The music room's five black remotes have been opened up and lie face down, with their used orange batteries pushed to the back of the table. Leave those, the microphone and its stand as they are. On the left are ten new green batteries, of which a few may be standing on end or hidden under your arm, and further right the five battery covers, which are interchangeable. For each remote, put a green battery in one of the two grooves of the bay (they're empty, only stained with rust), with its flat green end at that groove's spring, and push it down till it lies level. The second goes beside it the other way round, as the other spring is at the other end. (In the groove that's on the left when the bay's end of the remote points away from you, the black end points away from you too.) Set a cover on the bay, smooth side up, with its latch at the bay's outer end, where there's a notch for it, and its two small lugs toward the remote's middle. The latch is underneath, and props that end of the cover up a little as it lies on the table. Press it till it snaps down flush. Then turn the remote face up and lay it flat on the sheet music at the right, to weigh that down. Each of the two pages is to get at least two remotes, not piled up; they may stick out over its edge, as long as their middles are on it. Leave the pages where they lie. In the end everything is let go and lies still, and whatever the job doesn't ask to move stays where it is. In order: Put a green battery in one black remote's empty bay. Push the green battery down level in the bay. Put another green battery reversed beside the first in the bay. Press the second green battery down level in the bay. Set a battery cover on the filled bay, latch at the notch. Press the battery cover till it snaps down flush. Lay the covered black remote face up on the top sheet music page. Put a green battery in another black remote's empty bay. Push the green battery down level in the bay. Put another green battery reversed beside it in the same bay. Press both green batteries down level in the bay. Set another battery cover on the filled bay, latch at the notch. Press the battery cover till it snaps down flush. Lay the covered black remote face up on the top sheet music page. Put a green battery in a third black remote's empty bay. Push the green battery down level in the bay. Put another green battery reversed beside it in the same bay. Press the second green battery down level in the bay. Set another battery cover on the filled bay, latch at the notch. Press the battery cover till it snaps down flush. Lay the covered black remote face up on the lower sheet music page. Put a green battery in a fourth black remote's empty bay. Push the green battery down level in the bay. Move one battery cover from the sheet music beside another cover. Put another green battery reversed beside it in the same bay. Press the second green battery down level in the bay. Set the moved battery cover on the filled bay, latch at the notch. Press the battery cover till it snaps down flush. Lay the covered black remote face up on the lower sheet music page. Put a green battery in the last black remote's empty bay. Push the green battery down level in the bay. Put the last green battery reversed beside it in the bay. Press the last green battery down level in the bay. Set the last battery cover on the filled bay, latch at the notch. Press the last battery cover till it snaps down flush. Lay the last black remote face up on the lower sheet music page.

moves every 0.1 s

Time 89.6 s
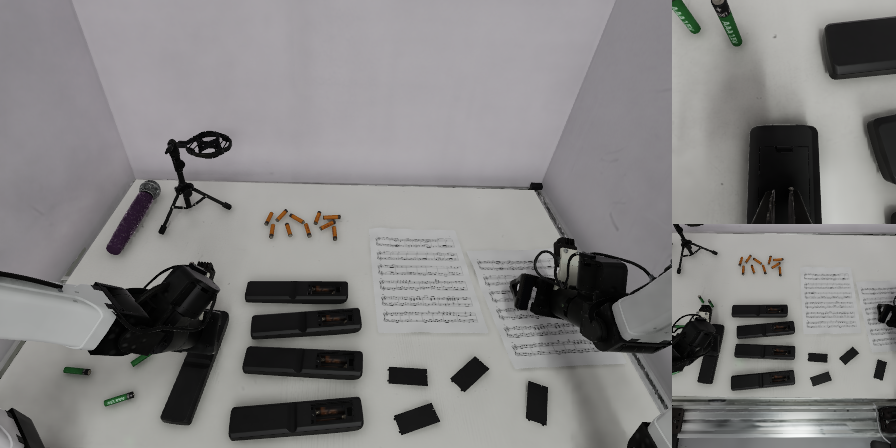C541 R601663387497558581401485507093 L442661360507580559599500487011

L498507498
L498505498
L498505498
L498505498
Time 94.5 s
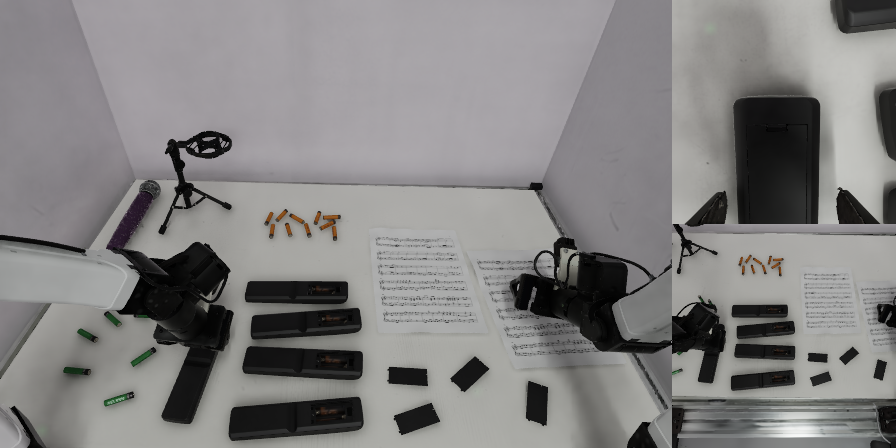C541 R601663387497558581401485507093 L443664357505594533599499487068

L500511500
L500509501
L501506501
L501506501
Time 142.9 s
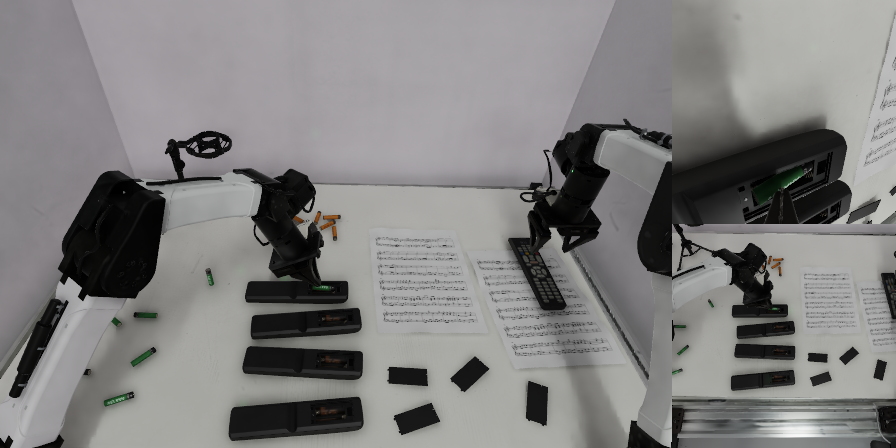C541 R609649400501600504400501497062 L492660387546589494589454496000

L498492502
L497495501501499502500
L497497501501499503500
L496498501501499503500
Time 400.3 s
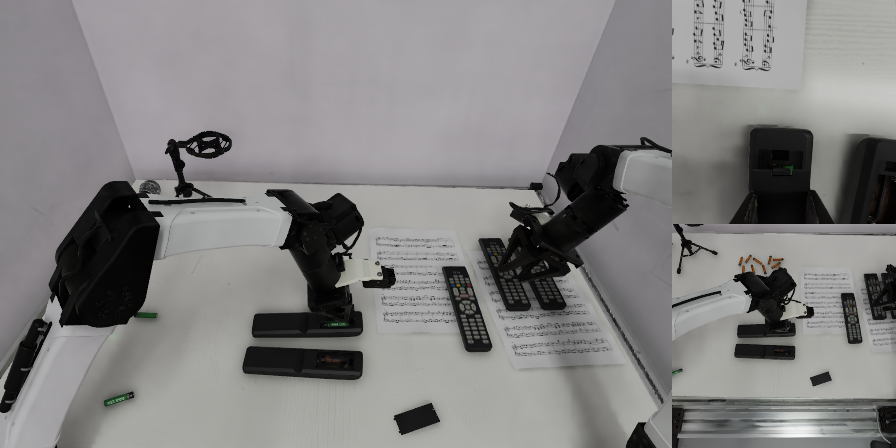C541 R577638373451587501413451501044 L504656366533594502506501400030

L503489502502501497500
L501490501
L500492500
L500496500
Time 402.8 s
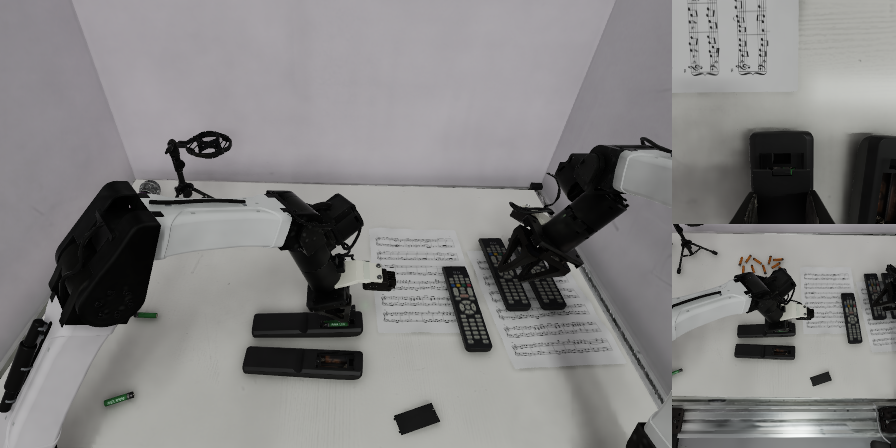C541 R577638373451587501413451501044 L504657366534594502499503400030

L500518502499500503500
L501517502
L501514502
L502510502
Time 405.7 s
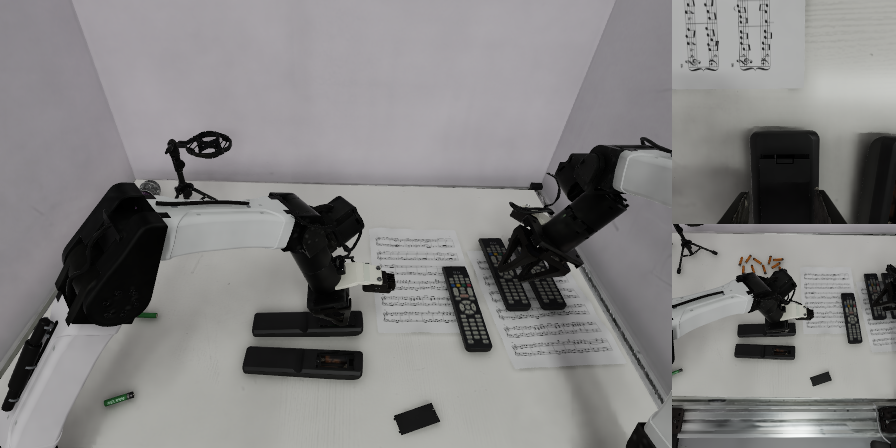C541 R577638373451587501413451501044 L504659367532595503499503400035

L496478501502499498470
L496479501501499498481
L496481501
L497488502
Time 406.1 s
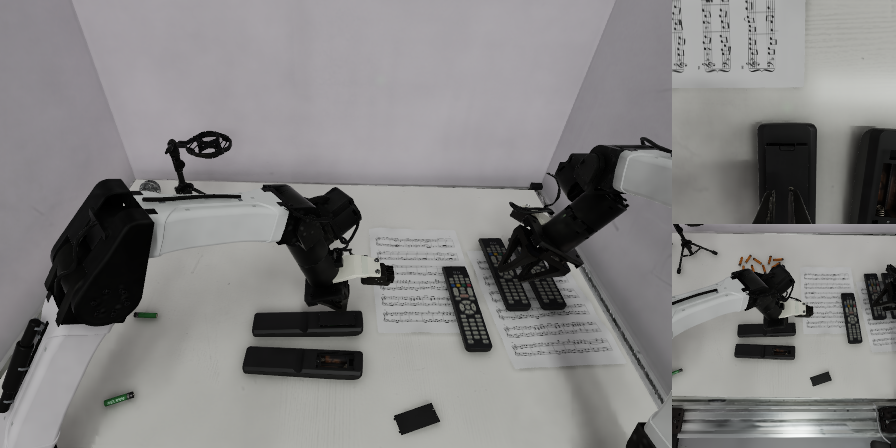C541 R577638373451587501413451501044 L503653367534594504500505400011

L499497501
L499512498498500502500
L499520497497500503500
L499525497496500504500
L499526496496500504500
L498530496496500505500
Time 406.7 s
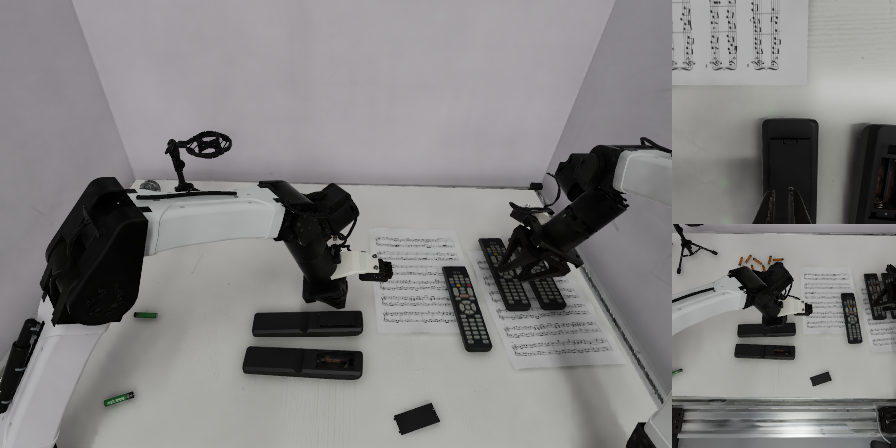C541 R577638373451587501413451501044 L502653368534594504500505400011

L498532496495500505500
L498534495495500505500
L498534495495500505500
L498532495495500505500
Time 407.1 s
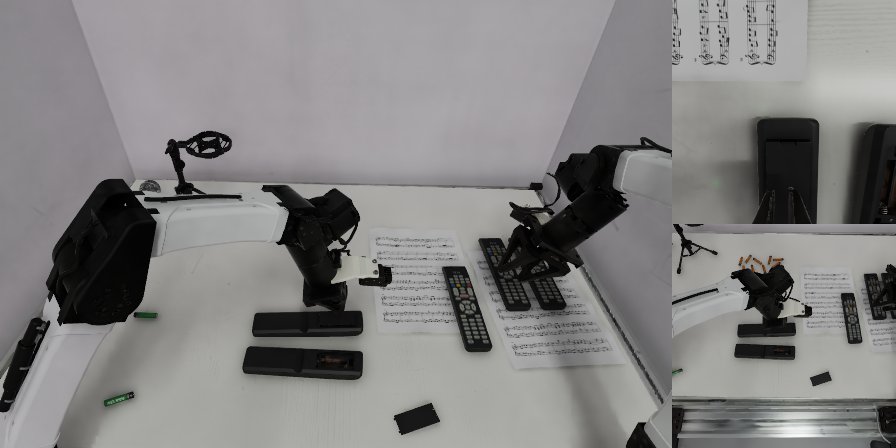C541 R577638373451587501413451501044 L502656367532595503500503400011

L498531496495500505500
L498531495495500505500
L498529496496500504500
L498524496496500504500
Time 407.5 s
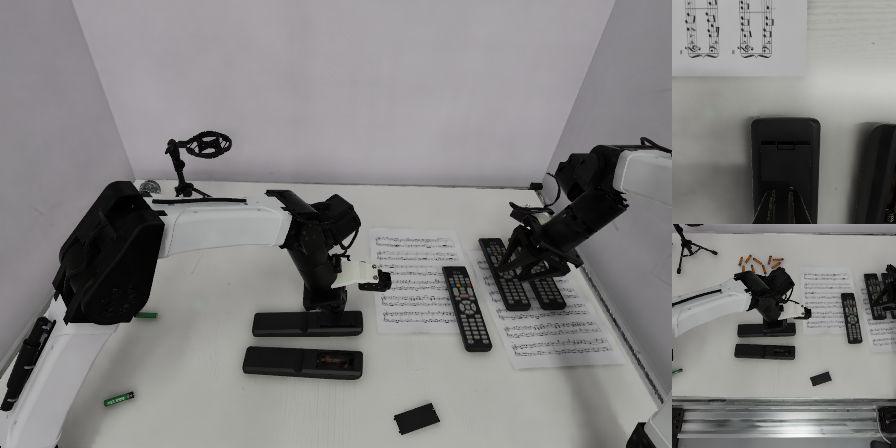C541 R577638373451587501413451501044 L502658367530595502500502400011

L499522496497500503500
L499522496497500503500
L499522496497500503500
L499521496497500503500
L499520497497500503500
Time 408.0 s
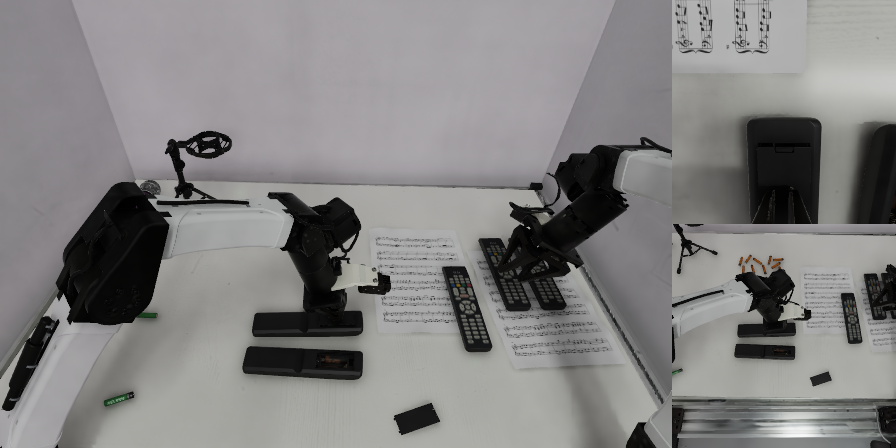C541 R577638373451587501413451501044 L501661367529596501500500400011

L500514497
L499509497
L499507497
L499507498
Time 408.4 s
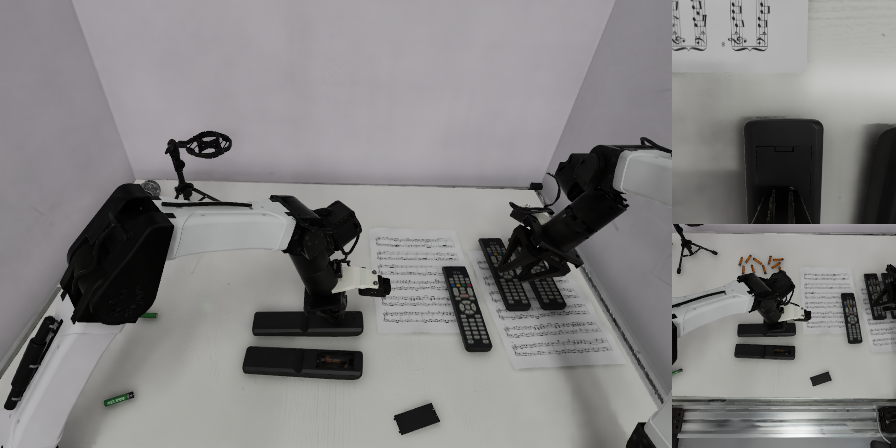C541 R577638373451587501413451501044 L501662367529596500500500400011

L499507498
L498507498
L498507498
L498506499
L498506499
L498506499
L499506498
L499506498
L501493500501500499500
L502480502503500496500
L503470503504500494500
L504461504506500493500
L501464503506501492540
L498467502506501491540
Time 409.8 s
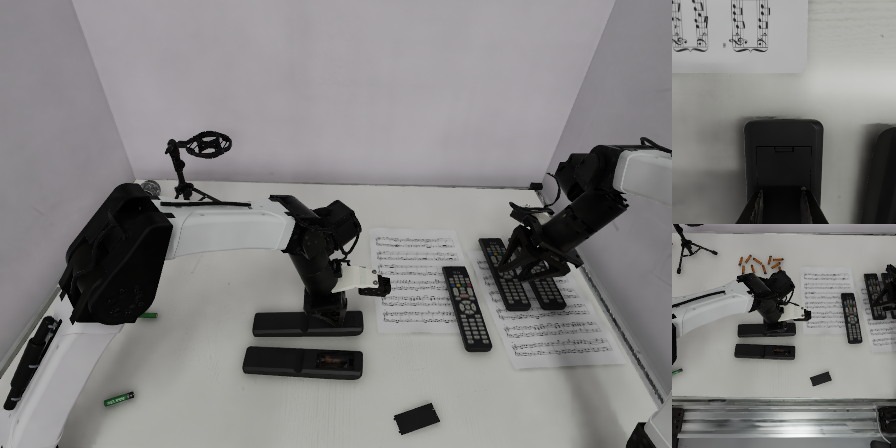C541 R577638373451587501413451501044 L501662367529596500500500400037

L494472501505501491540
L493474502504501490519
L497471506505501490512
L501469507505501490500
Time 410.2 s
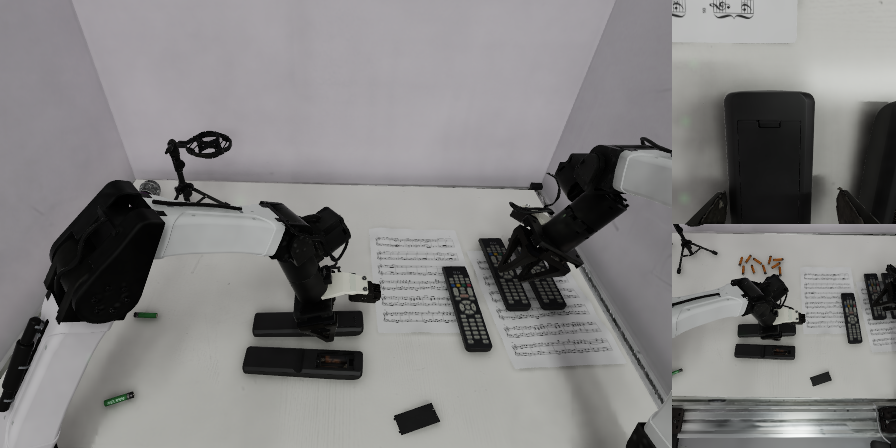C541 R577638373451587501413451501044 L497664365529596499501499400068

L506467507505502491500
L507468505505502492500
L506477504504502494500
L505484504503501495500
L505489504502501495500
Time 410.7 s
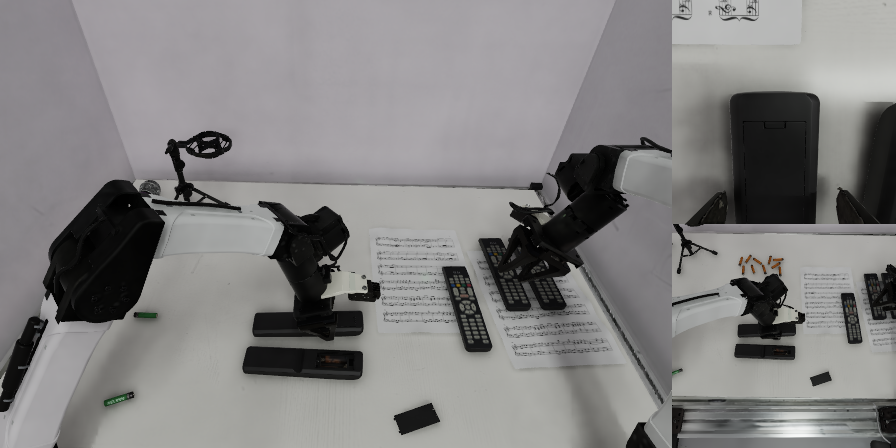C541 R577638373451587501413451501044 L497664366531595500501500400068

L504492503502501496500
L503496502501501497500
L502499502
L502501501
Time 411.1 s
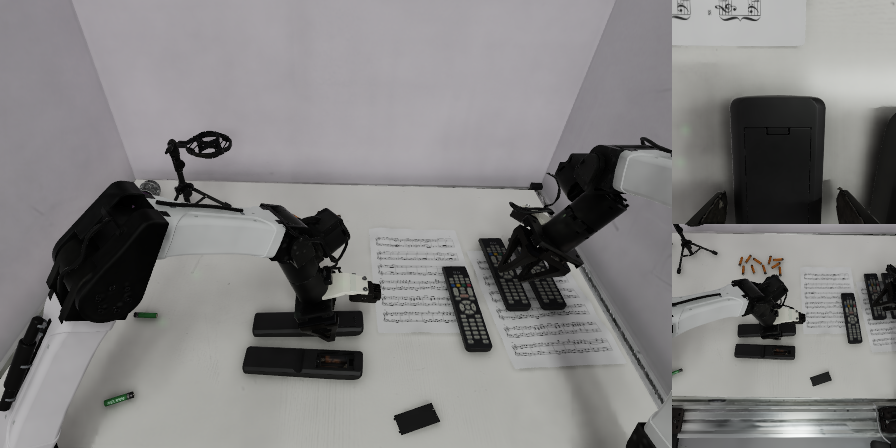C541 R577638373451587501413451501044 L498666366531595500501500400068

L502500502500501498500
L502498502
L502496502
L502498502500501498500
L502498502
L502498502
L502498501
L502498502
L502498502
L502498502
L502498501
L502498501
L502498502
L502498502
L502498501
L502498501
L502498502
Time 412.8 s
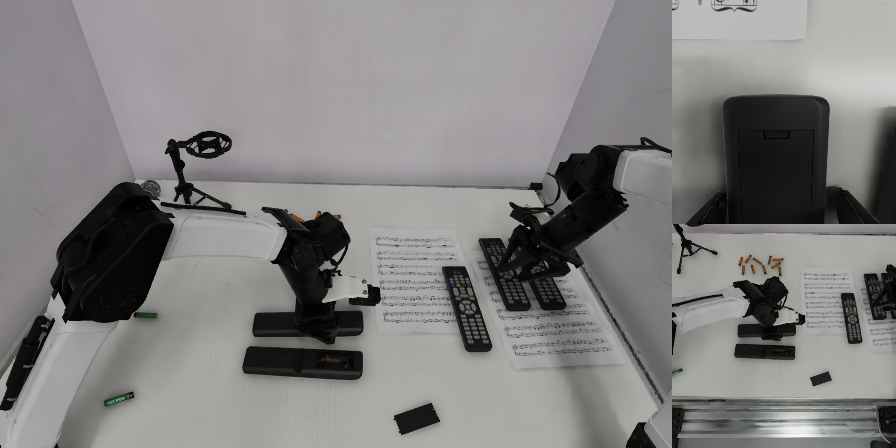C541 R577638373451587501413451501044 L498667366530595499501499400068

L502498502500501498469
L502498502500501498469
L501498500499501498480
L500498498499502499490
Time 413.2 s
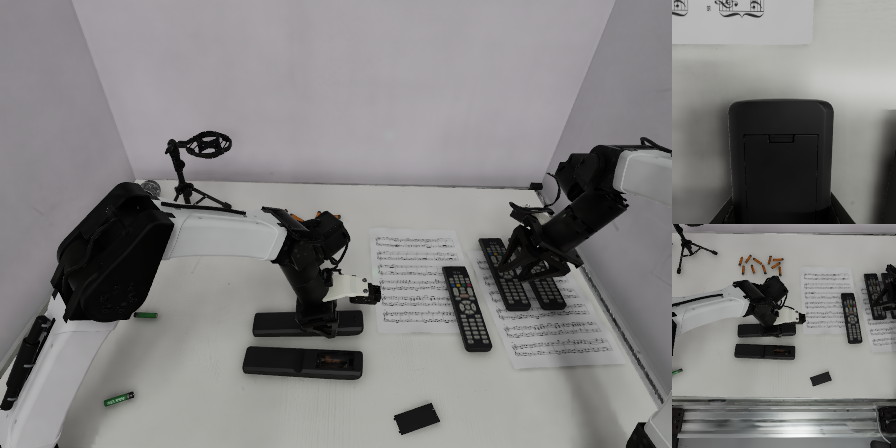C541 R577638373451587501413451501044 L498667367531595500501500400048

L500498498499502499490
L500498498499501499490
L503488501500501498490
L505478503502501496490
L505463503502501496490
L505449503502500495490
L505440504503500495490
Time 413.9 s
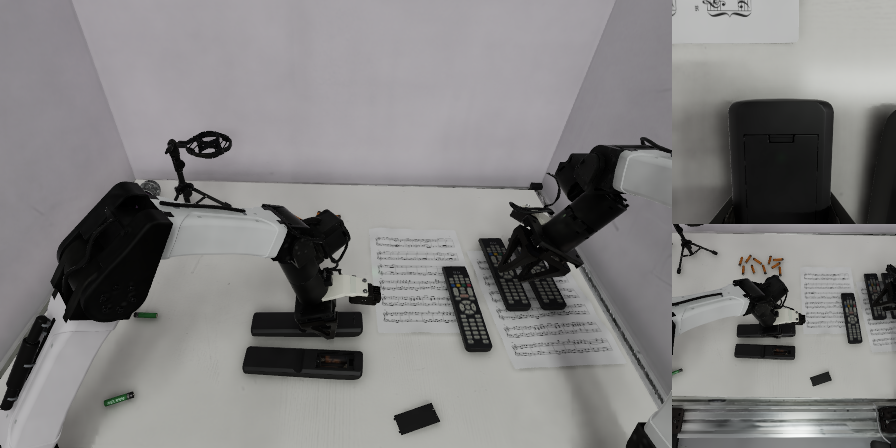C541 R577638373451587501413451501044 L498665365530595497499497400048

L505429506503498495490
L503421505503497495490
L502428505503496495490
L500436503503496495490
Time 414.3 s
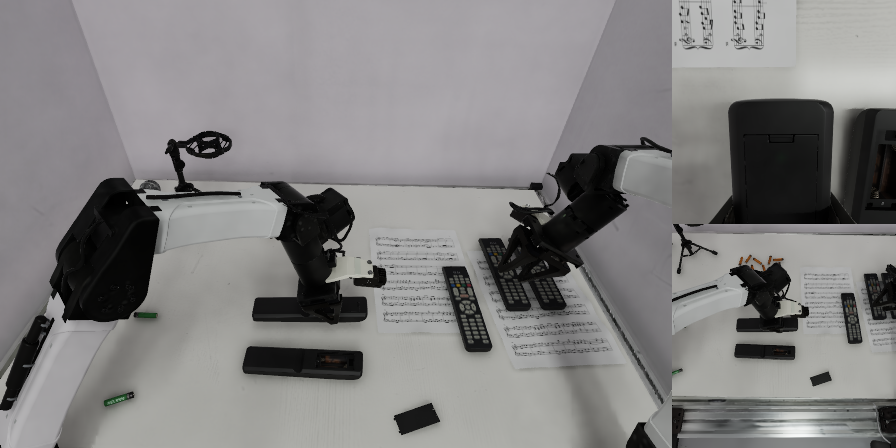C541 R577638373451587501413451501044 L499655366531595496499496400048

L497441502497491497490
L497439503491486498490
L501436507488481496490
L500447507484479497490
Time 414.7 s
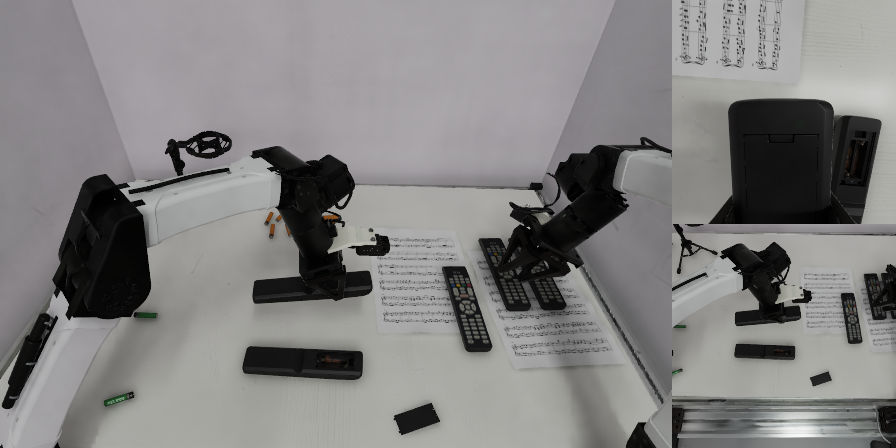C541 R577638373451587501413451501044 L501641369535593493508490401048

L496469501480478498490
L497481499479478498490
L498484498479478496490
L502479501481478494490
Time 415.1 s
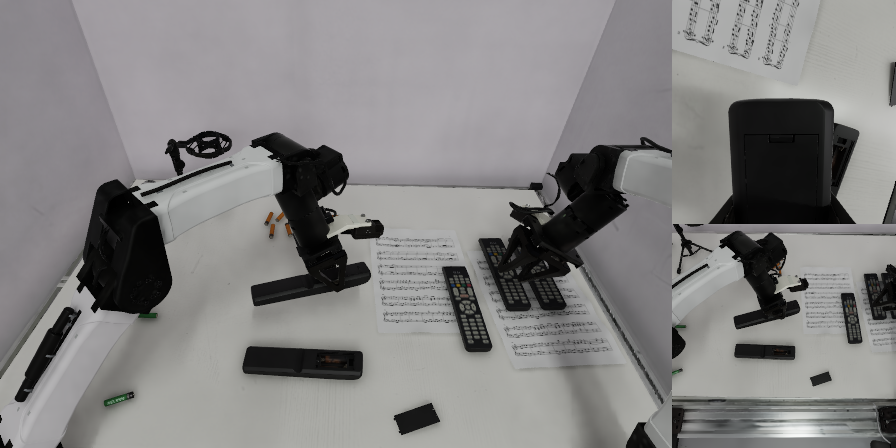C541 R577638373451587501413451501044 L500641371537591482527471408048

L504478503482478492490
L505479504482477491490
L506471504484478488490
L507463506486478486490
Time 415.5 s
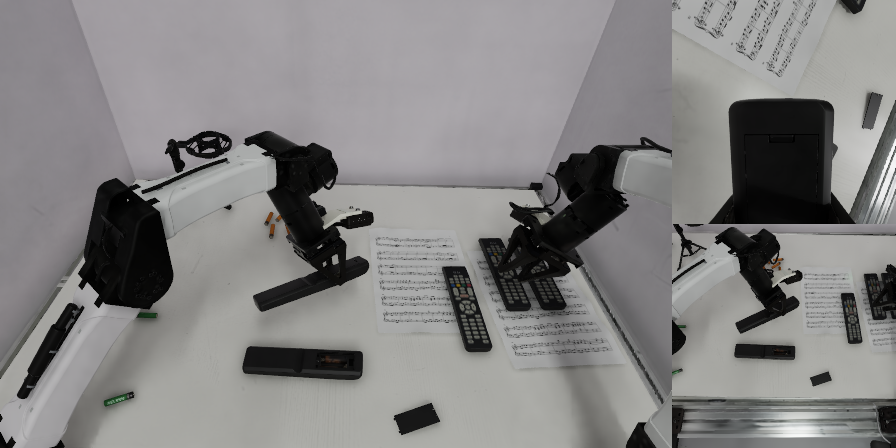C541 R577638373451587501413451501044 L500641372546585474542453422048

L508463507487479484490
L510458509489479483490
R499499500 L511454510491479481490
R498497500 L512450512492479480490
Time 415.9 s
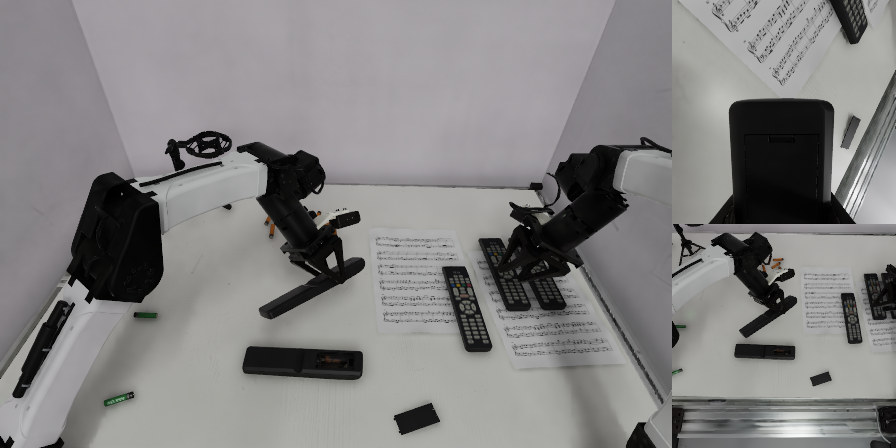C541 R577638373451587501413451501044 L500643374557577471553439441048

R489493500500500505500 L513449512493479478490
R481490501500501510500 L513449514493479477490
R467488503501501518540 L513450514494479477490
R455488503502501524540 L514448516494479476490
